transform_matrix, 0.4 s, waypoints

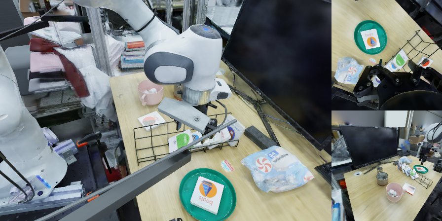R 468 -157 163, -1 3 -100, -47 88 3, 88. Camera 202 -527 667, 33 68 -66, 90 -43 0
matrix: -0.885 -0.466 -0.011 0.468 -0.466 0.884 0.028 -0.157 -0.003 0.030 -1.000 0.163; gripper: 0.088

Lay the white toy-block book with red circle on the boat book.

matrix: -0.975 -0.219 -0.016 0.439 -0.220 0.972 0.082 0.030 -0.002 0.084 -0.996 0.167
